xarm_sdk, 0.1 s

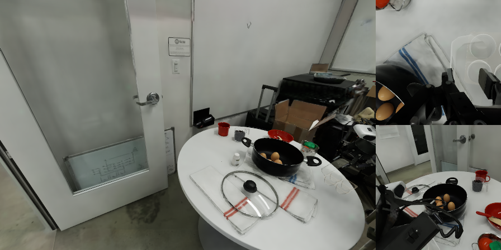R 367 -219 127, 34 -6 -94, -92 18 -34, 35. Camera 346 692 602, 71 -52 -47, -58 -81 2
arm.set_servo_cartesian([367.1, -218.6, 127.0, -160.0, 0.0, -100.8])
arm.set_gripper_position(353)

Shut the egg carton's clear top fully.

arm.set_servo_cartesian([367.0, -223.3, 124.8, -159.0, -0.7, -100.2])
arm.set_gripper_position(2)
